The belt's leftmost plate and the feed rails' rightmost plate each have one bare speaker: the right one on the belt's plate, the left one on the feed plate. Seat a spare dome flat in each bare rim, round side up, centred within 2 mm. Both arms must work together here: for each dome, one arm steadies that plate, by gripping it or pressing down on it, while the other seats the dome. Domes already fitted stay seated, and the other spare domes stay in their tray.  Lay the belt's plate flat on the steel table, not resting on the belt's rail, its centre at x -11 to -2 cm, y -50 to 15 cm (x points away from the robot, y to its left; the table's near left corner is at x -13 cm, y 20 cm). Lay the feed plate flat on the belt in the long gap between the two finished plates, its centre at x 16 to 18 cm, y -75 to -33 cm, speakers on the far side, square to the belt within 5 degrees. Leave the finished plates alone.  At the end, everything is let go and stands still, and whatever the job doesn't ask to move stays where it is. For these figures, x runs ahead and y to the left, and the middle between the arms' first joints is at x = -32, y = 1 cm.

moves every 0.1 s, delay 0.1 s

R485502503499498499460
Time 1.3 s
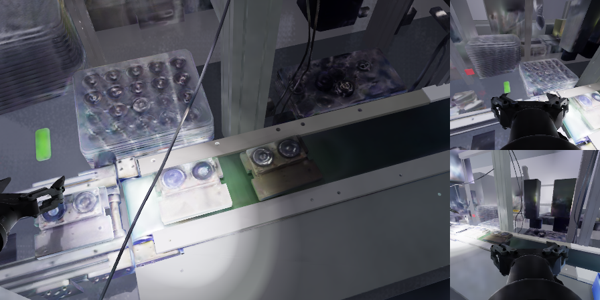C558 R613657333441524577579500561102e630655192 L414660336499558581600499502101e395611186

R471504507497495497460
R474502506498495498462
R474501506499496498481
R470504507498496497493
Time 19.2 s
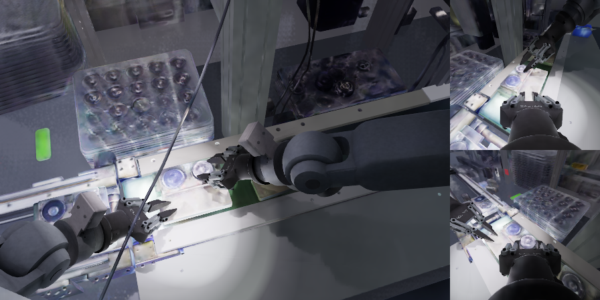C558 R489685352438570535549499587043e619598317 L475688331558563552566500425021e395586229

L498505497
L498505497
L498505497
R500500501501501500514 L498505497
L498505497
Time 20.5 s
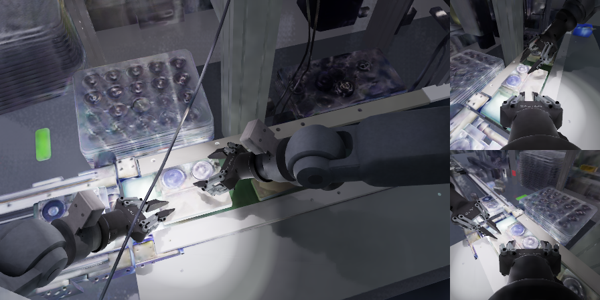C558 R488683350435570528540500592074e620596316 L474686330557564551567500426025e395586227

R503499506500485499500 L480478522501494499526
R503499508501486499500 L480483525501494499508
R502499506501485499500 L480489530501491500500
R501499505501484499500e489488504 L481493532501489500500
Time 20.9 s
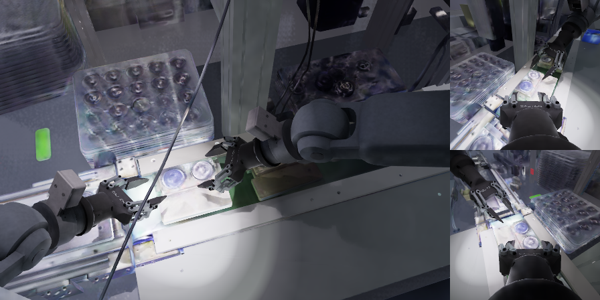C558 R488683350431571512517500599077e620594316 L466678339553563557573499432055e395584225

R502499506501484499500e487489506 L483499532501489500500
R502499506501484498500 L483501533500490500500
R502499506501485499500 L484501533500490499500
R500498506501485499500 L483501535501490500500
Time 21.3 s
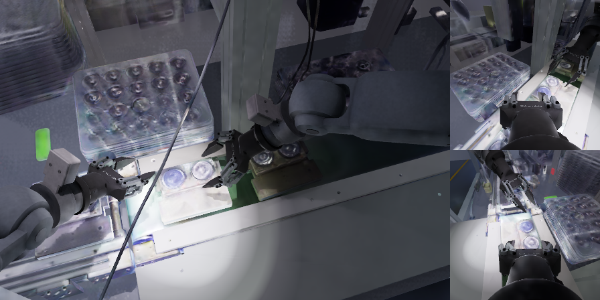C558 R488683349431572495492500600077e615591318 L459677352544563564583500444056e397584231

R501499506500486499500 L483503533501490500500
R501499506500487499500 L484502533500490500500
R502501505501494499500 L483504533500490500500
R501502504 L483505533501490500500
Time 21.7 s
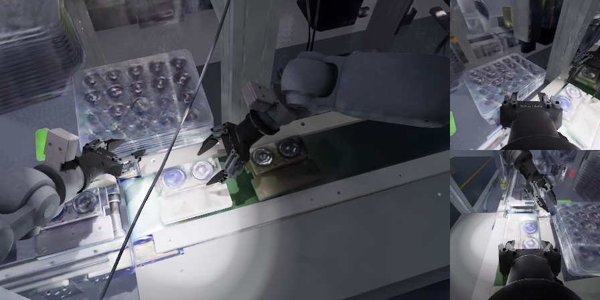C558 R488682350434573482473500596077e608590321 L452678365534562571590500457056e399584240

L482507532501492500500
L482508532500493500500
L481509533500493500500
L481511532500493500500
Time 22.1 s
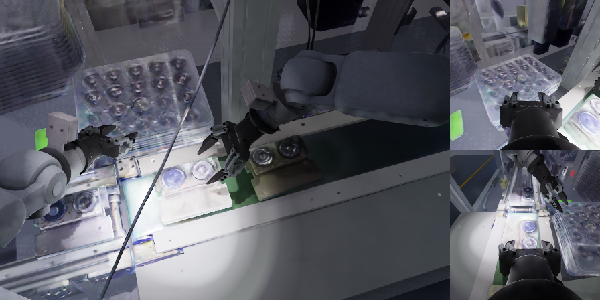C558 R488683350434573482473500596077e608590321 L445682377526562574594500467056e402586249

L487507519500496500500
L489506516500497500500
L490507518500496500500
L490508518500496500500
